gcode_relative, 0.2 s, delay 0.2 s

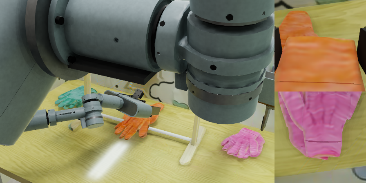R 587 -359 99, 2 0 -100, 17 99 0, 88. L 558 -13 62, 85 -21 -48, -24 -97 0, 65. Camera -339 -455 671, 77 42 -48, 48 -88 0

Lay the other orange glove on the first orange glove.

T2 G91 G1 X11.2 Y6.6 Z0.5 A0.0 B-0.1 C-0.1 S58.9
